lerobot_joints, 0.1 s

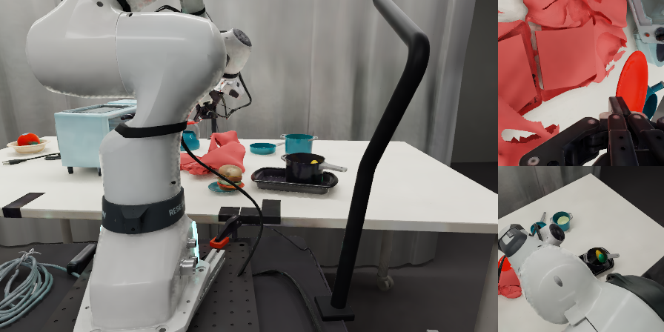R joints -3 21 -6 -116 74 146 -18, 685 -36 175, 52 43 -74, 58 45 68, 2. Camera -485 -121 338, 96 -8 -28, -8 -100 0
{"j1.pos": -3.0, "j2.pos": 20.9, "j3.pos": -6.0, "j4.pos": -115.8, "j5.pos": 74.4, "j6.pos": 146.1, "j7.pos": -17.8, "grip.pos": 3}

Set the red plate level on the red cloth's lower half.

{"j1.pos": 0.1, "j2.pos": 19.6, "j3.pos": -4.6, "j4.pos": -118.4, "j5.pos": 76.8, "j6.pos": 153.0, "j7.pos": -15.0, "grip.pos": 0}
